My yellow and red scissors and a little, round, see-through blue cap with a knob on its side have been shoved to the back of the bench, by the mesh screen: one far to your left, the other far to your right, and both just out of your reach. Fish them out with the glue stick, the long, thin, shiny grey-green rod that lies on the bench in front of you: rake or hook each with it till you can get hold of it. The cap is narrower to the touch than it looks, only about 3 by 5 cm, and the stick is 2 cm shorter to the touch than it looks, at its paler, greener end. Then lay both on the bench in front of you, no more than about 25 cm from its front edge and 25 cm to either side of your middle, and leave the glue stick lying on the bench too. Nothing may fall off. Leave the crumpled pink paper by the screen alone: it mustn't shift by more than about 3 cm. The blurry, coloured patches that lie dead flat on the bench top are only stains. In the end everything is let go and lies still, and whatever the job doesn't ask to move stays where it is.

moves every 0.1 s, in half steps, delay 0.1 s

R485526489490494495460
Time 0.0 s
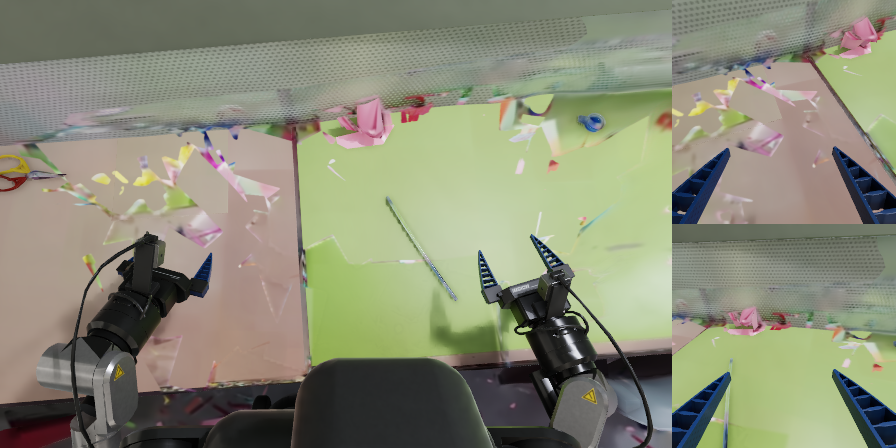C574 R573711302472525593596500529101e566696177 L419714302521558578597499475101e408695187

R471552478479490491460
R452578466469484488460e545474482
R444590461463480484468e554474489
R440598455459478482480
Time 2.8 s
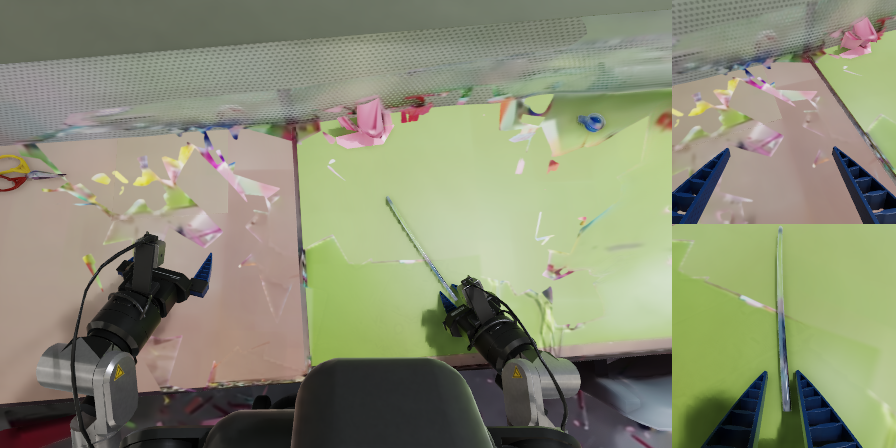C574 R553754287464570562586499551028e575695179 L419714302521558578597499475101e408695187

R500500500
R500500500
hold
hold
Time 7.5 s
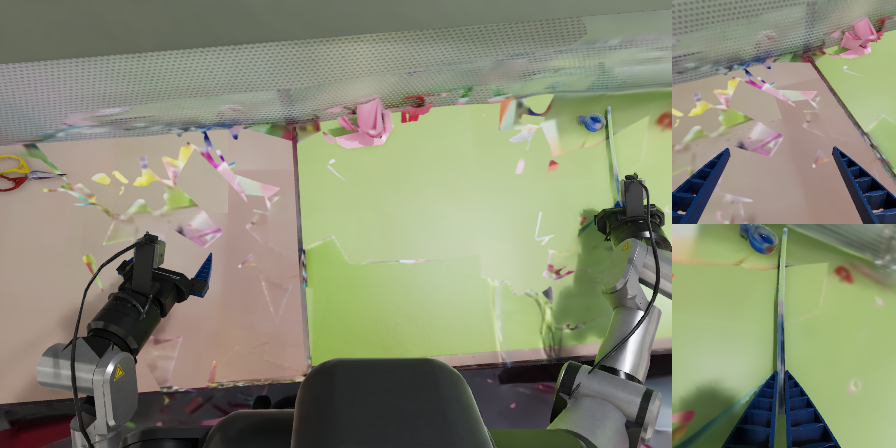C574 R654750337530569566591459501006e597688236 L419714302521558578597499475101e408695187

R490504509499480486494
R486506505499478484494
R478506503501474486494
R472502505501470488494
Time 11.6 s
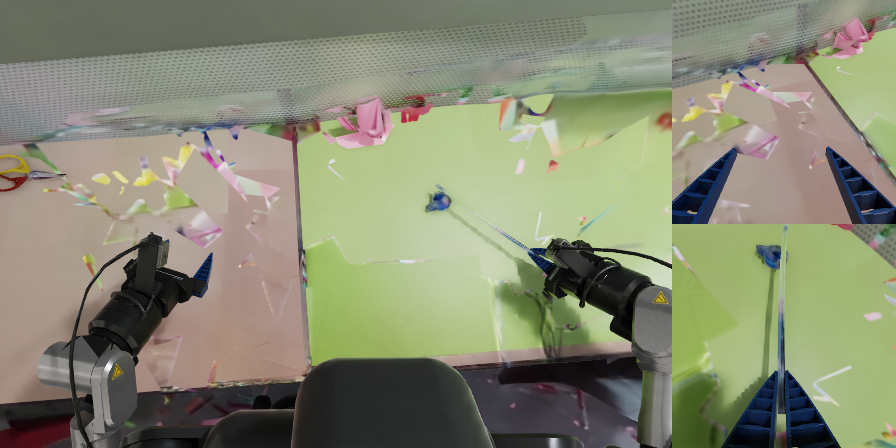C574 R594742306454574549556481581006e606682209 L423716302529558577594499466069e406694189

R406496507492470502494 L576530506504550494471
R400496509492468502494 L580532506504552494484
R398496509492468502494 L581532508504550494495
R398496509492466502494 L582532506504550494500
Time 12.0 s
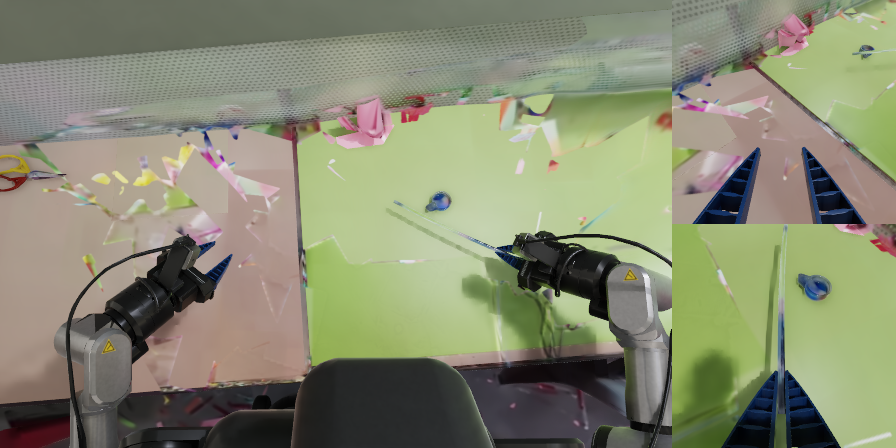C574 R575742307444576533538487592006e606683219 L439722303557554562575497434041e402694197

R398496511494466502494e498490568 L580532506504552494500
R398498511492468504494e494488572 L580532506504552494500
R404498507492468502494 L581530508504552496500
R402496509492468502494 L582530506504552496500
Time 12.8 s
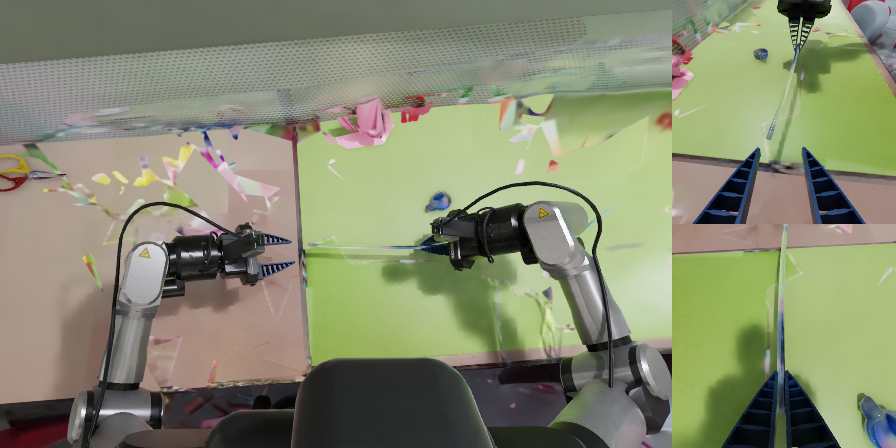C574 R535742309433574496493499600006e597682246 L472736305588546512514500401041e404697230

R470496506498490500494 L560536505500510498500
R494500502 L542530502
Re512480507 L528522503e505498512
Re514480505 L514510503500502500460e495492510
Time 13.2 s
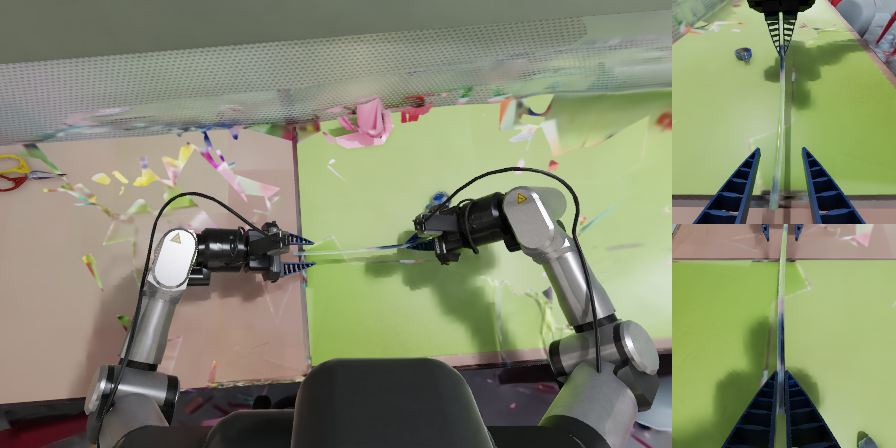C574 R530741310433573492489500599006e594680252 L481741305589545509510500400041e408697237

R506502500 L504506500500502502460
L500500500500500502473
L500500498500500500494
L498502498500500500494
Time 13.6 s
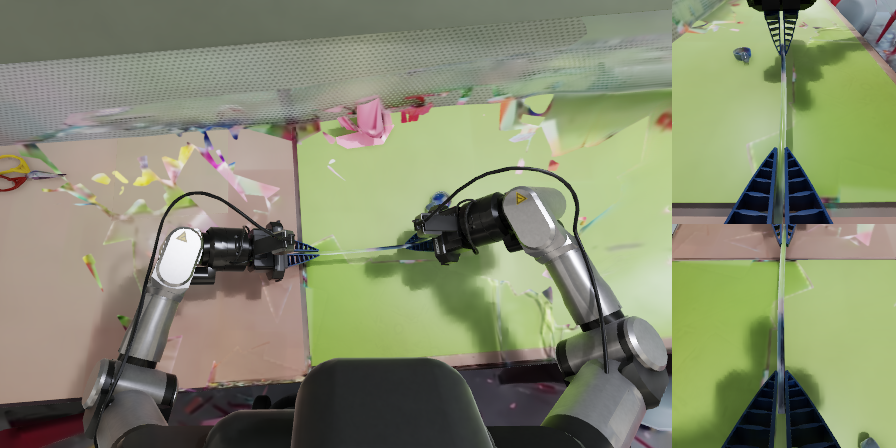C574 R531741309433574492489500599006e595678253 L482742306589545508509500400007e408696238

L498502500500500500494
hold
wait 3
R502500500500500500526
R502500500500500500526
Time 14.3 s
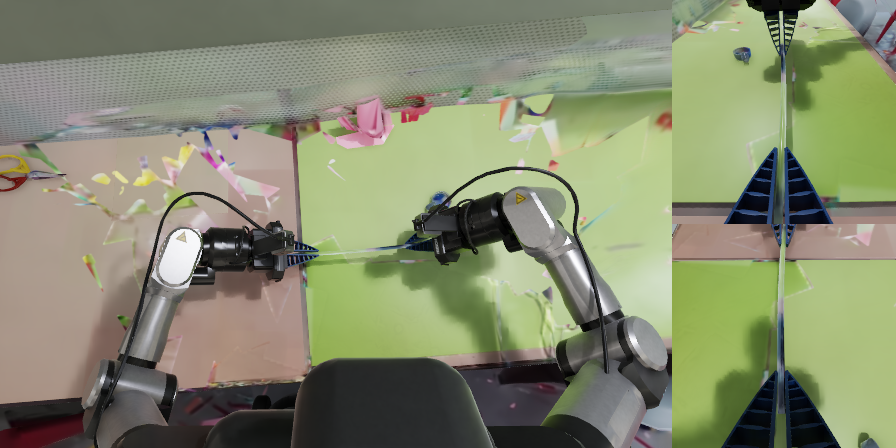C574 R531741310433574492489500599012e595678253 L481742305589545508509500400007e408696238

R500500500500500500520
hold
hold
hold
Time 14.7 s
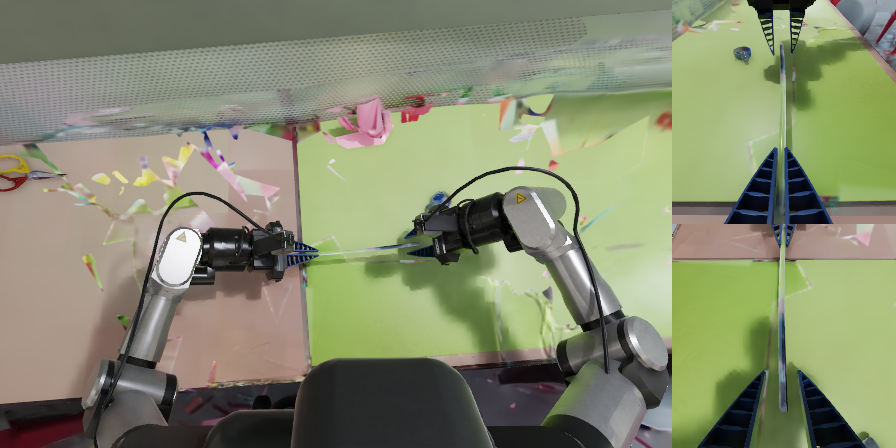C574 R531741310433574492489500599032e596677253 L481742305589545508509500400007e406696237

hold
R522478505502498498500 L464498496500498500494
R542456508504496494500 L428498494502496502494
R549458519509488483536 L388498502504478508494
R539474522515480473536e512442531 L372496509507460510494
R529488524518474467523e504440538 L362494509509452512494
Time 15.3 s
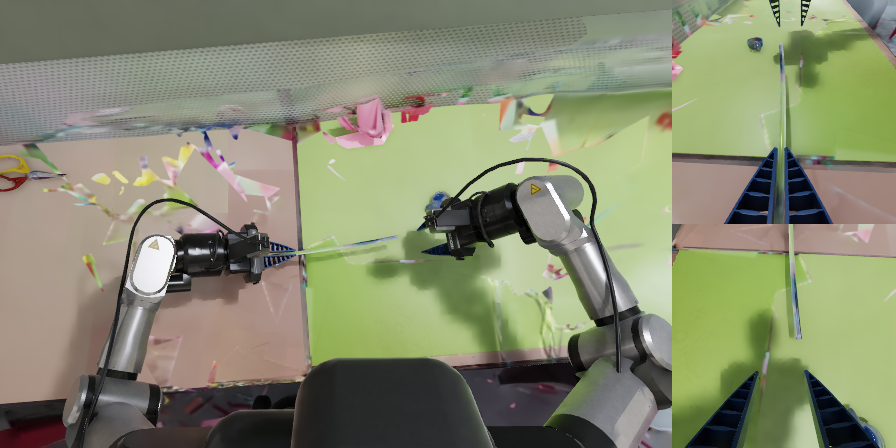C574 R539735312442581491481497598063e598671256 L462741307585548522523504403007e400693228

R529496522518470463500 L362494507509452514494
R523498523518468463500 L360492507511452513494
R521498525520468463500 L360492507511452513494
R517498523520468463500e488454533 L360494507509452514494
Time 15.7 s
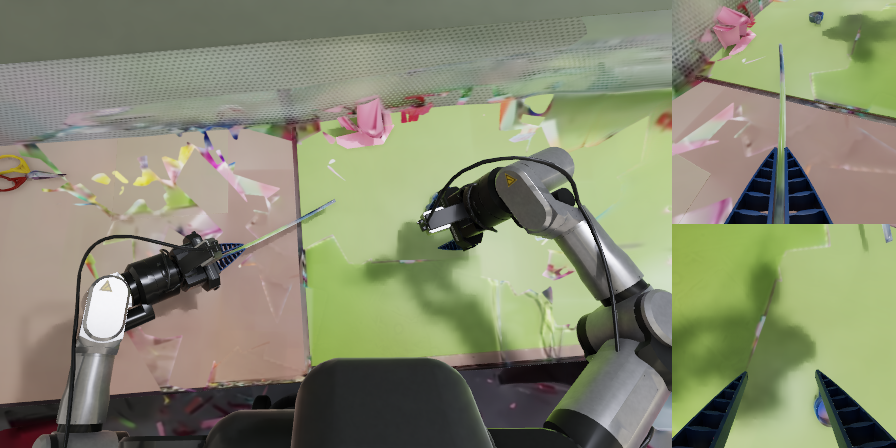C574 R545735317468595494459492591067e596662262 L434739309567552553554515417007e393689209

R517498523520468463500e488450531 L362492507507452514494
R525496525520470461500 L362492507505452514494
R523498525520470463500 L362490509505452514494
R517498521516472465500 L360490509503454516494
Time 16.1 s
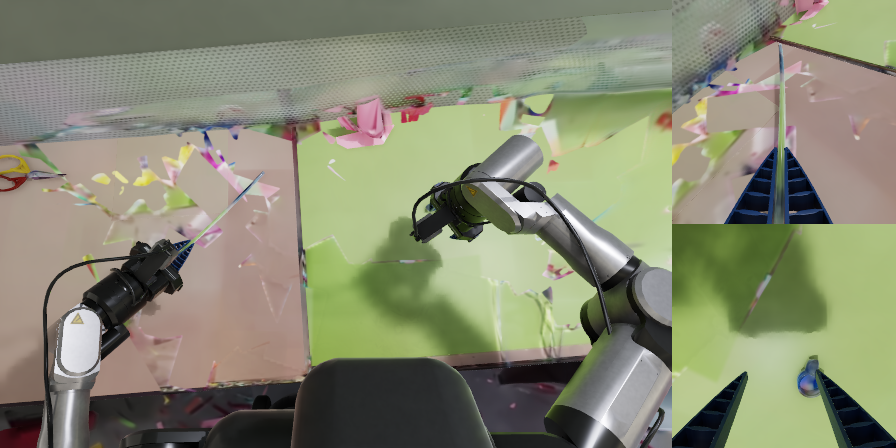C574 R550735322495600504439494579067e593655268 L405738312539555574577524441007e392686198

R515500517514474469500e481466521 L362490507501454516494
R509500514511480477500e487462519 L362490509499454516494
R515498511509486481500 L364490509499454516494
R508496508506492492500 L364488509497456518494e503508514
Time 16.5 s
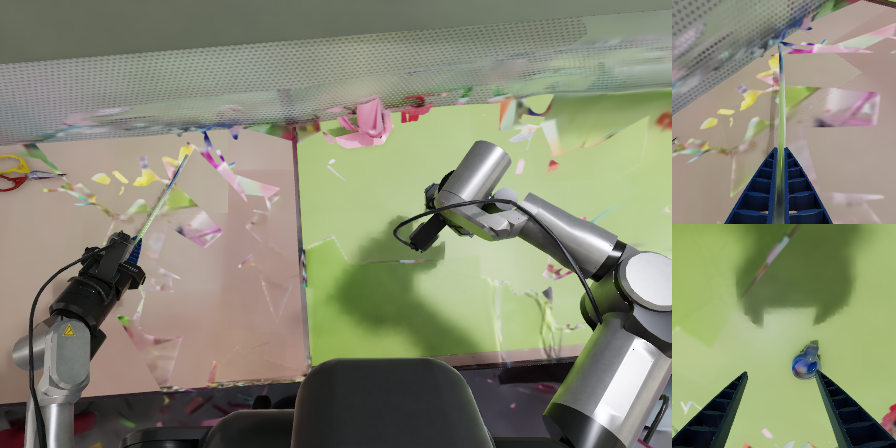C574 R553735325511599513427500569067e590651271 L376736313506558581589534470007e391684196

L364488509495456516494
Re496476506 L365486513495454514494
Re496470508 L365486513493454516494
R504498502 L369486515491456517494
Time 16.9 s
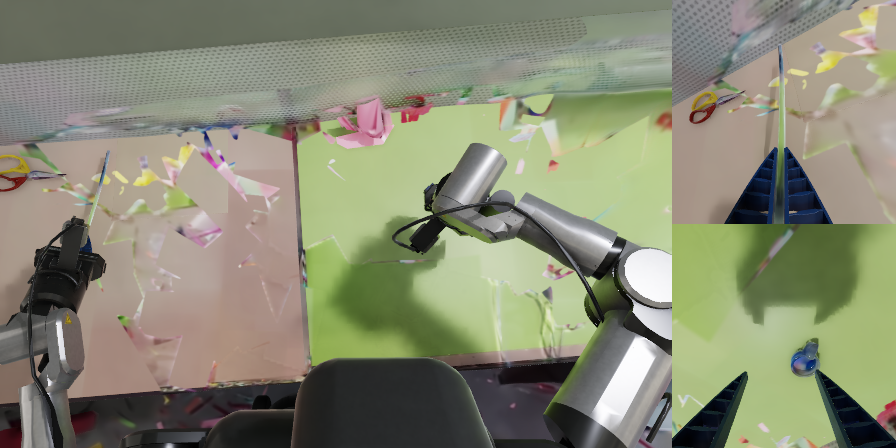C574 R553735325512598513426500568067e590649272 L347735315472561574590544497007e392687204

L369486515493456514494
L379486514493458512494
Re494476506 L391488514493462510494
Re494472506 L421488514496472508494
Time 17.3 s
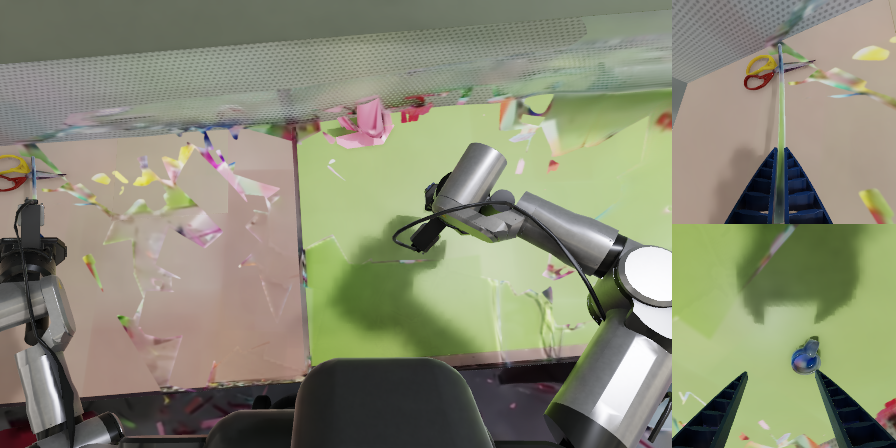C574 R552735325511599513426499568067e590647272 L321732316445562557582554520007e392688218

R504498504 L446492511498482506494
R502500500 L476498505498492502494
L494498504
hold
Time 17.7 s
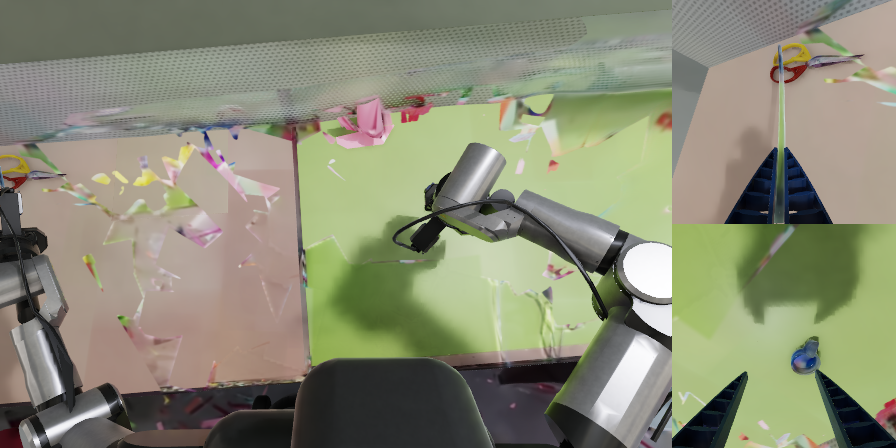C574 R553735325512598513426500568067e589645273 L315731317440561552579556526007e392687226

hold
hold
hold
hold
